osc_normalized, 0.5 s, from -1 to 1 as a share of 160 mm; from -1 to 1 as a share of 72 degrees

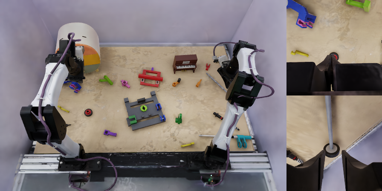R 405 -475 73, -1 1 -100, 52 -86 -1, 32. L 363 312 185, 44 2 -90, 3 -100 -1, 0. Camera -162 13 966, 49 -1 -87, -1 -100 0

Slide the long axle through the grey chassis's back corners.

[-0.019, -0.038, -0.022, 0.000, 0.015, -0.008, 0.31, 0.000, 0.001, 0.003, -0.001, 0.004, -0.004, 1.00]
